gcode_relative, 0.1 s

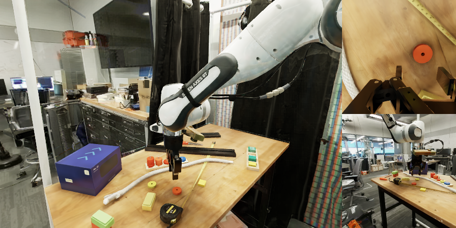R 554 71 75, -1 3 -100, -87 49 3, 51. Camera 125 469 470, 71 -66 -25, -68 -73 -3

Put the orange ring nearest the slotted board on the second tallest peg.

G91 G1 X-2.2 Y0.8 Z-2.1 A0.0 B0.0 C0.0 S49.9
